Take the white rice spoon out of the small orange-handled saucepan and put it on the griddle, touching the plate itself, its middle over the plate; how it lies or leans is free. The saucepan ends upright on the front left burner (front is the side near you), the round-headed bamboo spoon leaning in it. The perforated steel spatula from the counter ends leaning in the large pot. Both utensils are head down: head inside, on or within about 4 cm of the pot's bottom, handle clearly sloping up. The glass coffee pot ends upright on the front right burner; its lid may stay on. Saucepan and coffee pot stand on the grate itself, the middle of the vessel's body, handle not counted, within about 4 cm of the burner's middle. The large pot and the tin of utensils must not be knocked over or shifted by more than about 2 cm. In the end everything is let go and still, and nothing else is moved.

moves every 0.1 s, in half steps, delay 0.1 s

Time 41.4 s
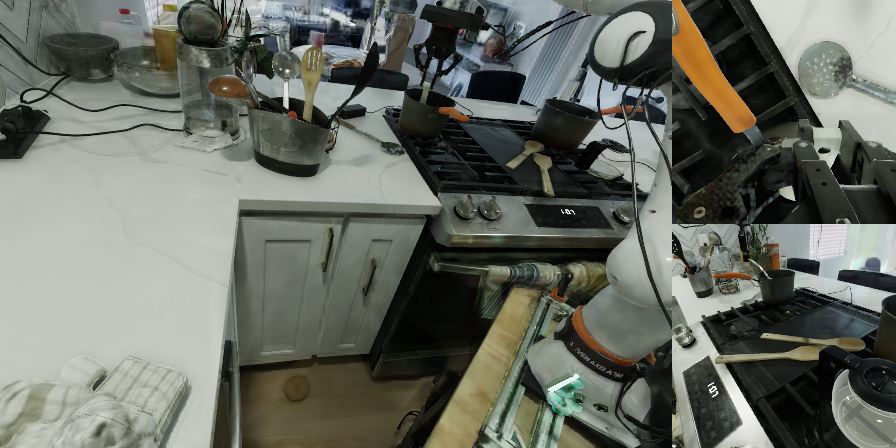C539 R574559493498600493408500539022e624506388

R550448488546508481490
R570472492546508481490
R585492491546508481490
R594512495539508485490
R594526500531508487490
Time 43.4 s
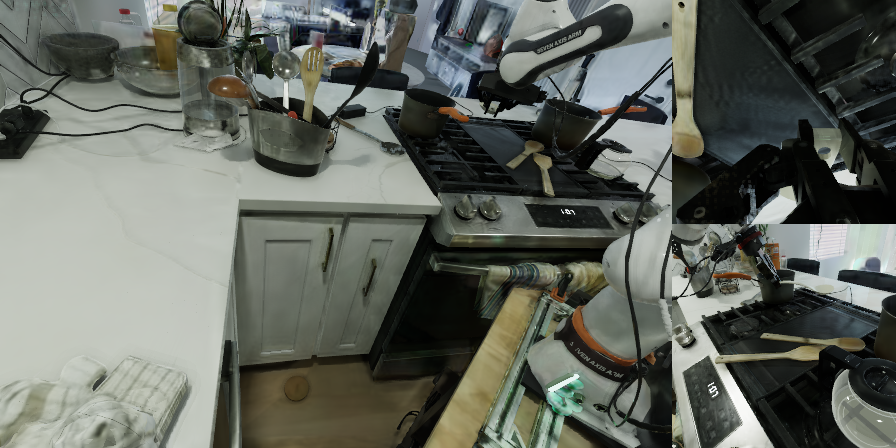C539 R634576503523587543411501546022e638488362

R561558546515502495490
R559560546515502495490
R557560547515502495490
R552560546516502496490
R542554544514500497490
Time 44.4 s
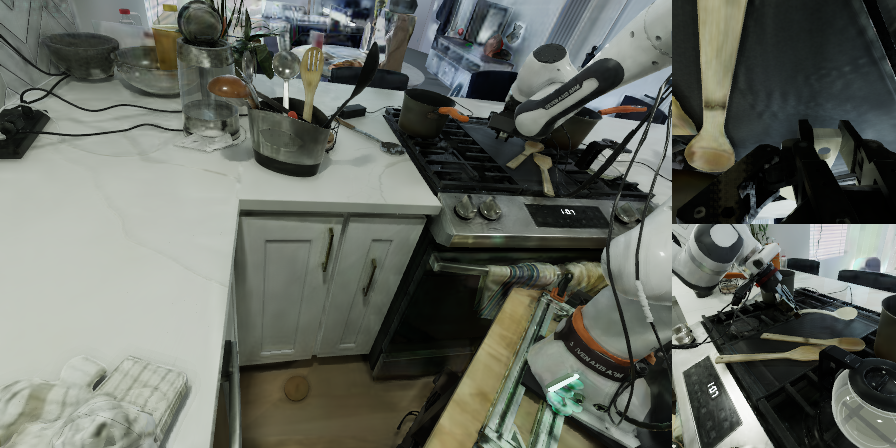C539 R654595509529581551412502547022e640493373

R492524529507500501490
R491520527
R488518526
R488518526
R488520526
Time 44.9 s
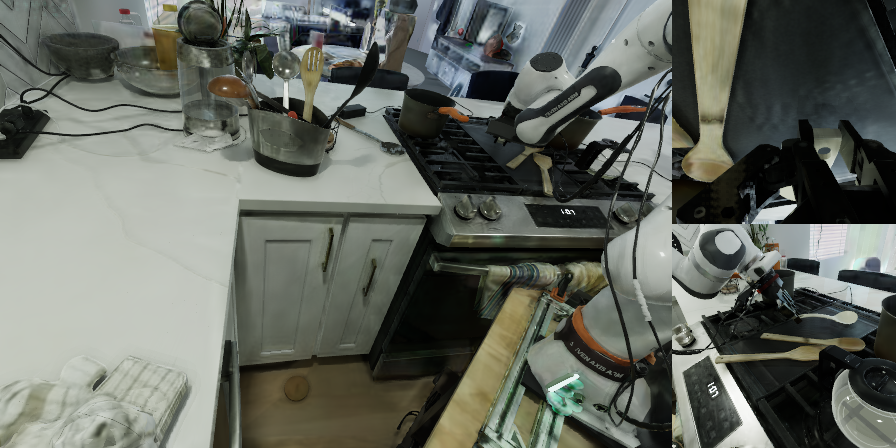C539 R655599509529581552412502548022e640494375

R488518526
R488514526
R488508526
R487508524
R487508524
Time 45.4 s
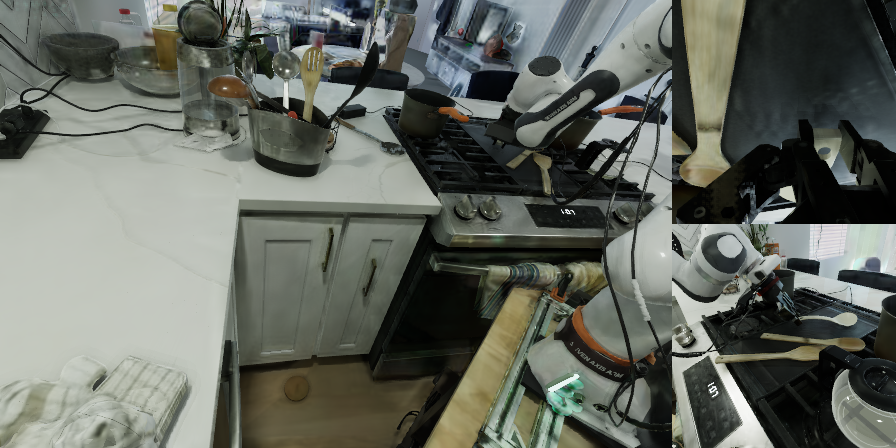C539 R655601509529580552412501548022e640495376

R487508524
R490506525
R495504521
R499500516
R501498511
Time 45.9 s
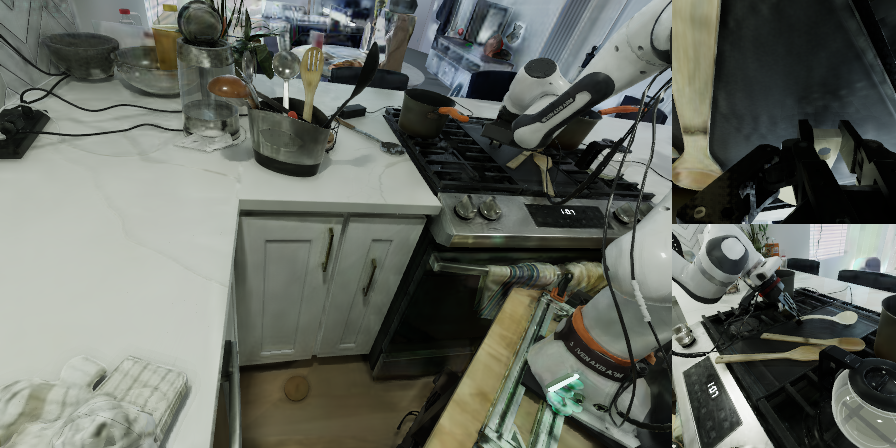C539 R653602511529580553412500547022e639496378

R502496504
R502496499
R501496497
R501496497
R501496497
R500496496
R500496496
R500496496
R500496496
R500496496
R500496496
R500496496
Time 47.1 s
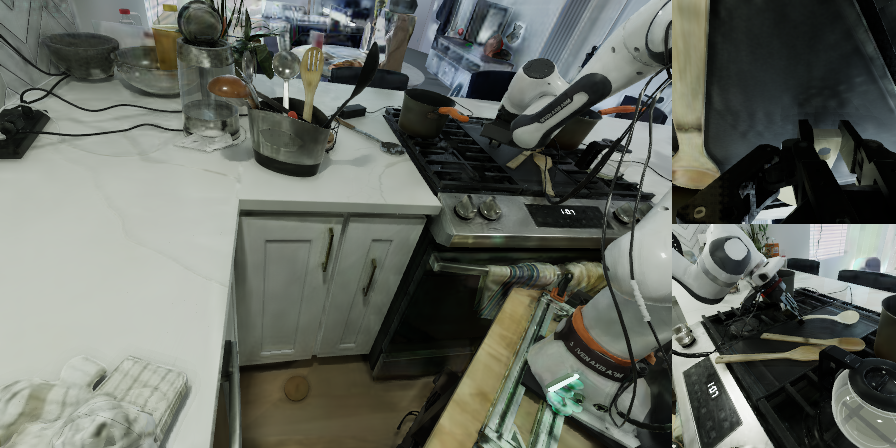C539 R653602513529579553412500547022e639496379

R500498496
R500500496
R500502496
R500504496
R500502496
R500502496
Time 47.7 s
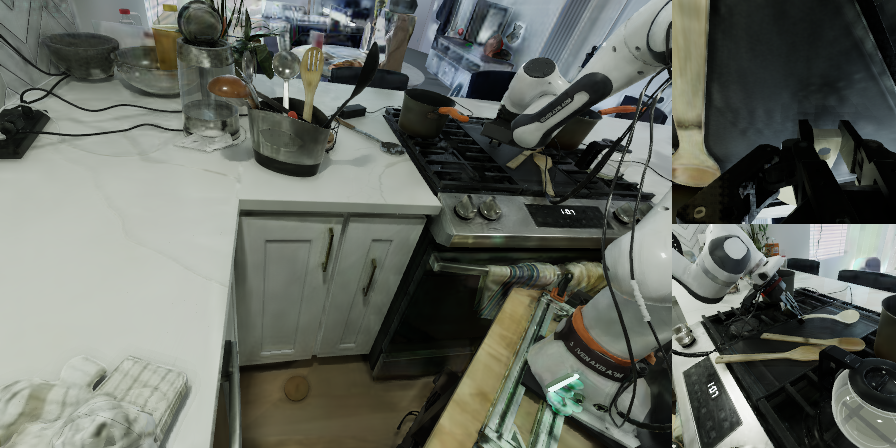C539 R653602513529579554412500547022e639496379

hold
hold
hold
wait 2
R500500500499500498520
R500500500499500498520
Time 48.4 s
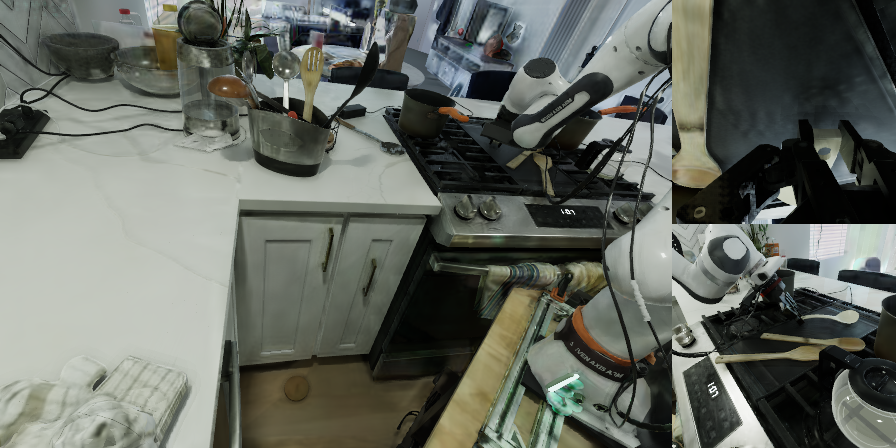C539 R653602512529579553412500547022e639496378

R500500500499500498520
R500500500497500499513
R500500500498500501505
hold
hold
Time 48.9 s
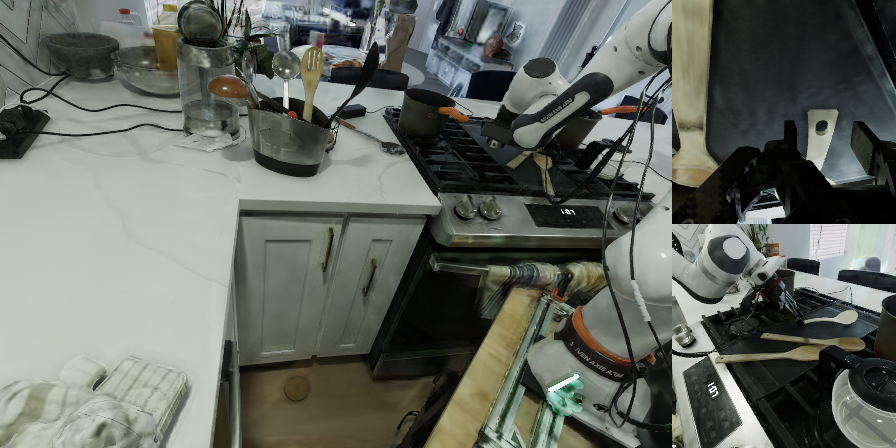C539 R653602512529579554412500547042e639496378

hold
hold
hold
hold
hold
hold
